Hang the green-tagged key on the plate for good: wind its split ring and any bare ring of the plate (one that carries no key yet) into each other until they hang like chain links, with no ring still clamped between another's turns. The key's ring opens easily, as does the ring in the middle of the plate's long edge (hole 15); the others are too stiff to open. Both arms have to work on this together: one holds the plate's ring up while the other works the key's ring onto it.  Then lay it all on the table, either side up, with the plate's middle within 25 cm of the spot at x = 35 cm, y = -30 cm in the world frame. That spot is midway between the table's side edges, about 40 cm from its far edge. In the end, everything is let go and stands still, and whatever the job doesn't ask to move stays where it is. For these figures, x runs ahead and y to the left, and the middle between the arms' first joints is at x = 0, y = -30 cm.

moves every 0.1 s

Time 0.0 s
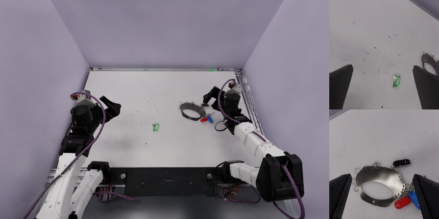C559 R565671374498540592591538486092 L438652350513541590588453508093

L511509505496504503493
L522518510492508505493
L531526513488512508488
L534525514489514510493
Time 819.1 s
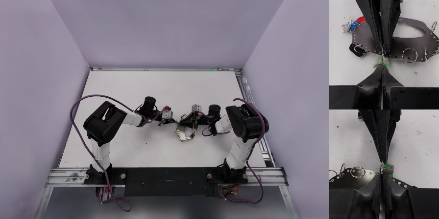C559 R522699346401511511511500599002 L520696350594533493485522404002

R502501506501503499499 L501502492497503500499
R502501506 L501502492497503500499
R502501506501503499499 L501502492497503500499
R502501506 L501502492497503500499
R502501506 L501502492497503500499
R502501506 L501502492497503500499
R502501506 L501502492497503500499
R502501506 L501502492497503500499
R502501506 L501502492497503500499
R502501506 L501502492497503500499
R502501507 L501502490497503500499
R503501508 L500502488497503500499
R502501508 L500502488497503500499
R502501508501503499499 L500502489497503501499
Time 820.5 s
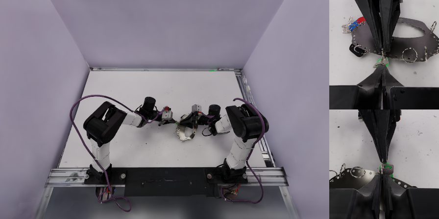C559 R522699345401511510510500599002 L520696349594533493485522404002

R503501509501503499499 L501502489497503501499
R503501509501504499499 L501502490497503501499
R503501509501504499499 L501502489497503500499
R503501508501504499499 L500503489497504500499
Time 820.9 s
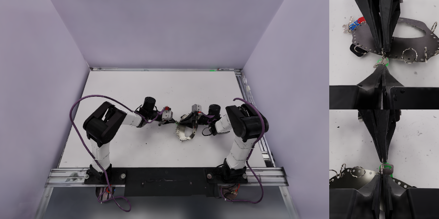C559 R522699346401510510510500600002 L520696349594534494485523404002

R503501508501504499499 L500502489497504500499
R503501508501504499499 L501502489496504500499
R503501508501504499499 L501502489496504500499
R503501508501504499499 L501502489496504500499
R503501508501504499499 L501502489496504500499
R503501508501504499499 L501502489496504500499
R503501508501504499499 L501502489496504500499
R502501506501504499499 L501502493496504500499
R502501504501504499499 L502502496496504500499
R502501503501504499499 L502502498496504500499
R502501501501504499499 L502502501497504500499
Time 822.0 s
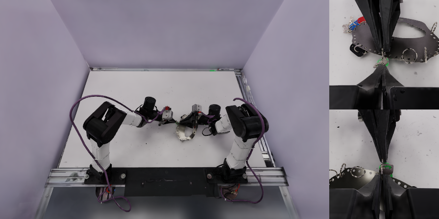C559 R523699346401510510510500599002 L520696350594534493485522404002

R501501499500504498499 L503502503497504500499
R500501497500504498499 L503503505497504500499
R500502496500503498499 L502503504498504499499
R500502496500503499499 L502504503499504499499
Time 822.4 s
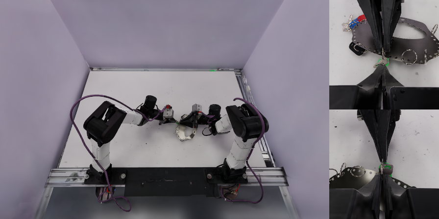C559 R523699347401511511511499599002 L520696351593535493485519403002

R500501495 L501503502499504498499
R500501494 L501503502499504498499
R500501494 L501503501499504498499
R499502494 L501504501499504498499
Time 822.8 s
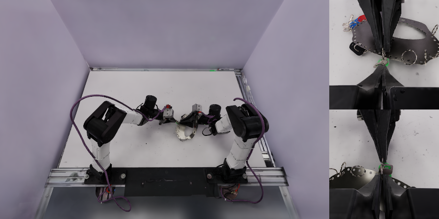C559 R523699347401510512512499599002 L521696351593535493485520403002

R499502494 L501504501499504498499
R499502494 L501504501499504498499
R499502494 L501504501499504498499
R499502494 L501504501499504498499
R499502494 L501504501499504498499
R499502494 L501504501499504498499
R499502494 L501504501499504498499
R499502493 L501504501499504498499
R499502493 L501504504499504498499
R499502494 L502504507499504498499
R499502493 L497504508499504498499
R499502492 L491504508499504498499
R498502491 L486496507496505499499
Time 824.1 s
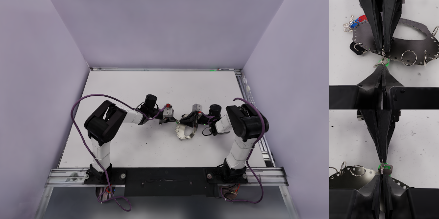C559 R523699347401510513513497599002 L521696351593534491484519403002

R498502491497500499499 L482488509492506500499
R500503493496501499499 L474480512488506501499
R502503495496501499499 L466474515487505501499
R503506496495502499499 L464476513487504500499
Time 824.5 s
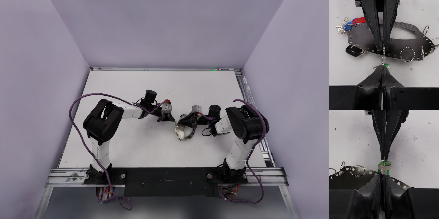C559 R522697348402510515515493599002 L517692350591535478475504403002

R504509497493502498499 L463481513488503500499
R499508486492496500499 L471484522497500499499
R496507480492492501499 L478485531504498499499
R495506480493491501499 L480491533507497499499
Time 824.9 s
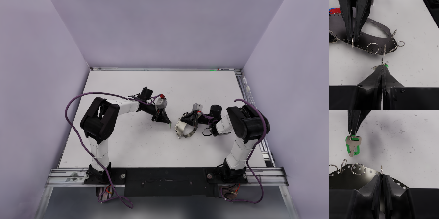C559 R524699351403513522521494597002 L511688346589530466469486406002

R496504481494492502499 L480498535509496500499
R496502484496493502499 L481503536511495500499
R497500488498494502499 L483505536512494500499
R498499493499496501499 L486506536513494499499
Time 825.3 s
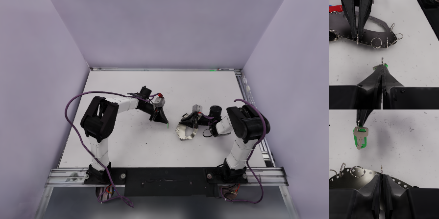C559 R524700347402512517517498599002 L508687346588529464468482407002

R498499497 L489507537514494499499
L489507538515494499499
L489506538515494499499
R499499502 L489505538515493499499
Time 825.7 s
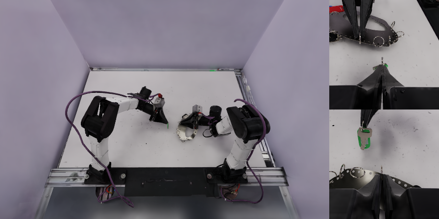C559 R524700346402512515515500599002 L508688346588529463467482407002

R499499502 L490504538514493500499
R499499502 L489505538514493500499
R499499502 L489505538514493500499
R500499502 L491504536514494500499
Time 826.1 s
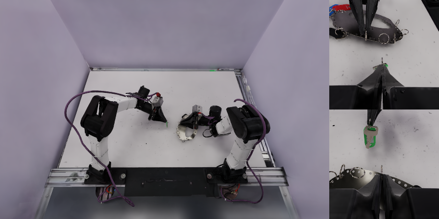C559 R523700346402512515515500599002 L506688349590529467470485406002

R500499502 L496503528512496500499
R500499503 L500501517509498501499
R500499502 L502502507505499501499
R500499502 L501502502
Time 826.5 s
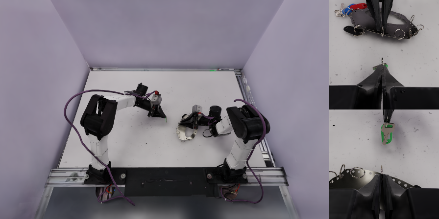C559 R523700346402512515515499599002 L505689355591531472473494404002

R500499502
R500499502 L500501497
R500499502 L500500497
R500499502 L500500496
R500499502 L500500496
R500499502 L500500497
R500499502 L499500497
L499500497
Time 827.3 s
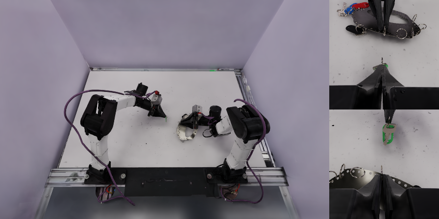C559 R523700346402512515515499599002 L505689356591532473473495404002

L499500497
L500500497
L500500497
L499500497
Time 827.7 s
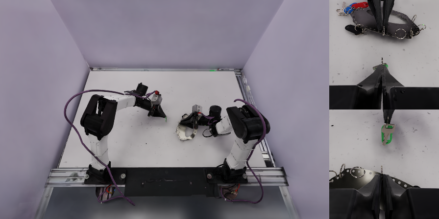C559 R523699346402512515515499599002 L505689356591532473473494404002

L499500498
R500501500 L499503498
L500505498
R500502500 L502507498
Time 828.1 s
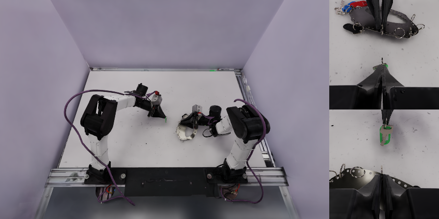C559 R523699346402512515515499599002 L505690355591532472473493404002

R500503500 L505508499
R499504500 L509508500
R499504500 L513507501
R499505500 L517508500
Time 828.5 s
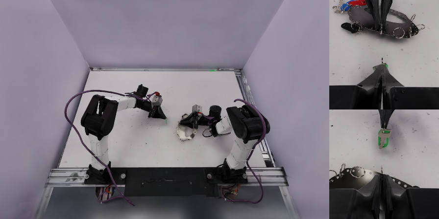C559 R523699347402512516515498599002 L506691354591532472474492404002

R499507500 L520509499
R499508500 L519510501
R499509499 L518511502503499500499
R499508499 L516512504504499500499
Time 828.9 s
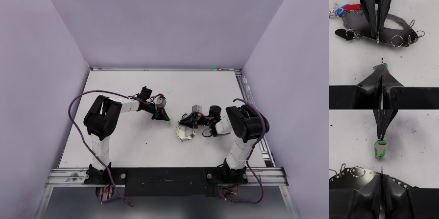C559 R523700347402512516515497599002 L511693352591531471472491404002

R500507499 L515513504504499500499
R500507499 L512511505504499500499
R500507499 L510513504503498501499
R500506499 L508514504502498502499
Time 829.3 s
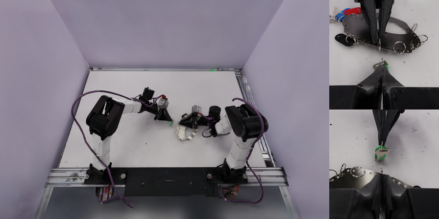C559 R523701347402512515515498599002 L514694352591530471471493404002

R500504499 L507514503502498502499
L507516503501498503499
L507518503501498503499
L506516503501498503499
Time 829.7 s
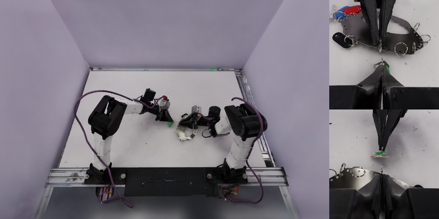C559 R523701347402512515515498599002 L516696352591531471472492404002

L506512503503498501499
L506508504504498500499
L506507504504499500499
L506505505504499500499
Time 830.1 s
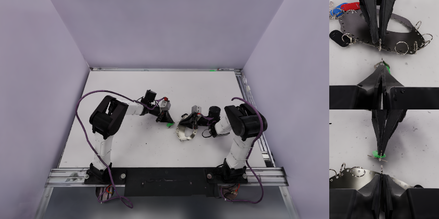C559 R523701347402512515515498599002 L517698351590531471472491404002

L505504505503499500499
L504504506504499500499
L504503506504499500499
L504504505504499500499
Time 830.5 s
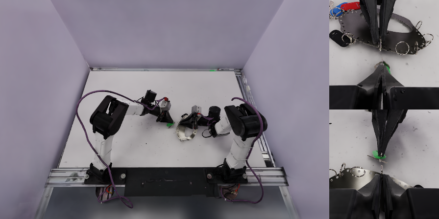C559 R523701347402512515515498599002 L517699351591531471473491404002

L504503505503499500499
L503501504
L501500503
L501499502
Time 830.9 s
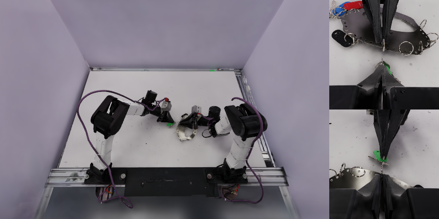C559 R523701347402512515515498599002 L518700352591532473473494404002

hold
hold
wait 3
R499501500 L501500499
L502501498
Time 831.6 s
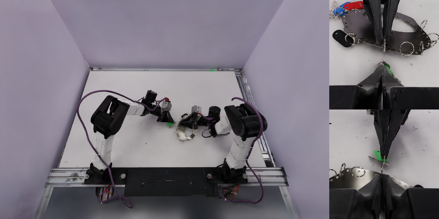C559 R523701347402512515515498599002 L518699352591532473474494404002

L502501498
R498500501 L502502498
R498499501 L502502498
L501502498
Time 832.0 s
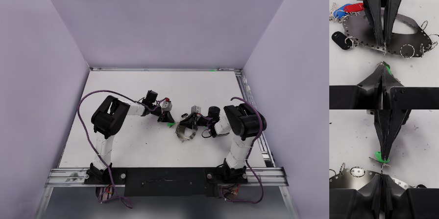C559 R522702346402513515515499599002 L519699352591532473473494404002

L500502498
L499502498
R500498501 L499502498
L499502498
L499502498
L499503498
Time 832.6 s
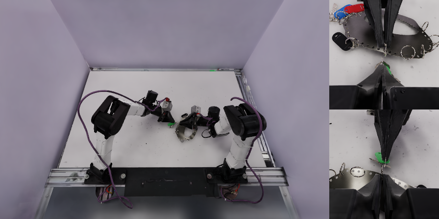C559 R522702346402513515515499599002 L519699352591532473473494404002

L499502498
L499502498
hold
hold
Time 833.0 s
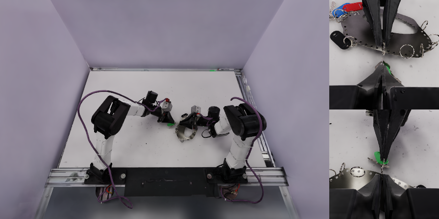C559 R522702346402512515515499599002 L518700352591532473473494404002

hold
hold
hold
L500500500
L501501499
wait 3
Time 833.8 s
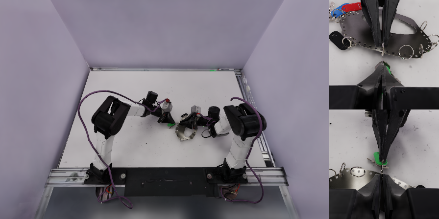C559 R522702347402512515515499599002 L519700351591532473473494404002

hold
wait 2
R499500500 L500501499
hold
hold
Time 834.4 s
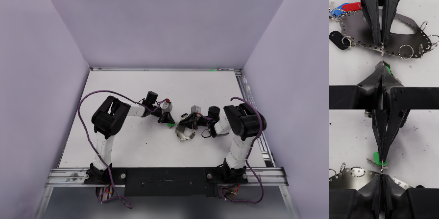C559 R522702347402512516515499599002 L519700351591532473473494404002

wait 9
R500501499
R499501499499499500499
hold
hold
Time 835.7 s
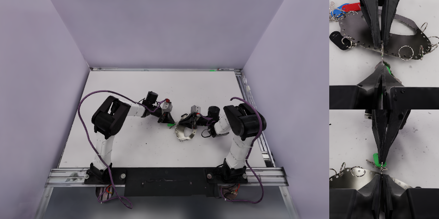C559 R522701347402512515515498599002 L519700351591532473474494404002

R500501498
R500502498
R500502498
R500502498
R500502498
R500501498
R500501498
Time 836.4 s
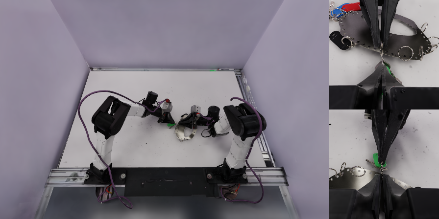C559 R522701347402512515515498599002 L519700351591532473474494404002

R500501498
R500501498
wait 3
L501498500
L501498500
L501498500
L501498500
L501498500
L501498500
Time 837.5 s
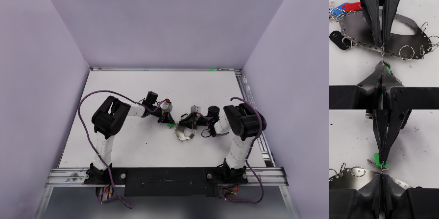C559 R522701347402512514514499599002 L519700351591532473474493404002

L501498500
L501498500
L501498500
L501498500
L501498500
L501498500
L501498500
L501498500
hold
L501498500
L501497500501501500499
L501497500
L501497500
L501497502
L500496503
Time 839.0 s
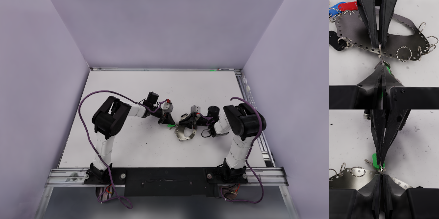C559 R522702346402512514514499599002 L519701350590533472473492404002

L499496505
L498497505
L498498504
L499498503
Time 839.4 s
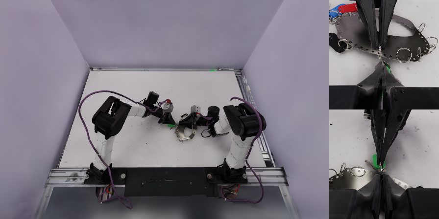C559 R522702346402512514514499599002 L520700350590533471472493404002

L500498502
L500498502
L500498502
L500498502
L500498502
L500498502
L500499502
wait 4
L497500501
L495500502
L493500502
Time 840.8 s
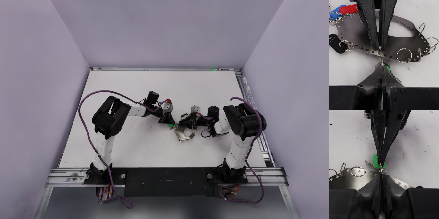C559 R522702347402512515515499599002 L520700350590532471472494404002

L491501502
L491501502
L492502501
L494502501
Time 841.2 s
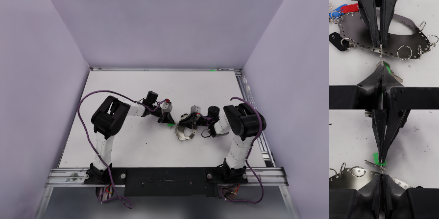C559 R522702347402512515515499599002 L518700351590532472472495404002

L495502499
L497503496
L498503496
L498503495
L498503496
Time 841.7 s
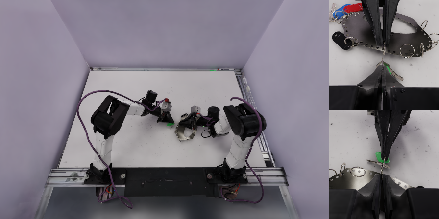C559 R522702346402512515515499599002 L518699352591532472472496404002

L498503496
L498503496
L498502497
L499502497
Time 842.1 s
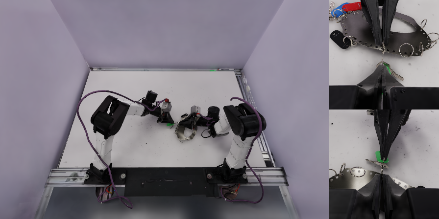C559 R522702346402512514514499599002 L518700351590533472472494404002

L499502498
L499501498
L499501498
L499501498
hold
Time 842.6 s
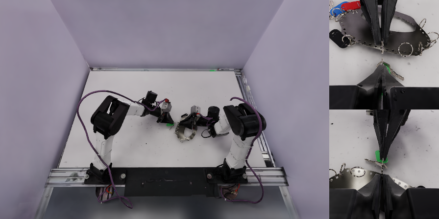C559 R522702346402512514514499599002 L517700351590533472472494404002

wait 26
R499500499
R498500498
R498500499
hold
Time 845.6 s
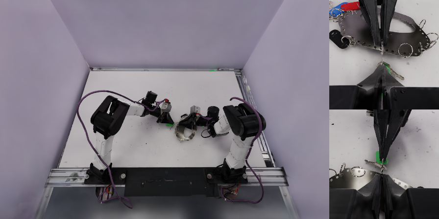C559 R521702346402512514514499599002 L517700351590533472472494404002

hold
hold
hold
hold
hold
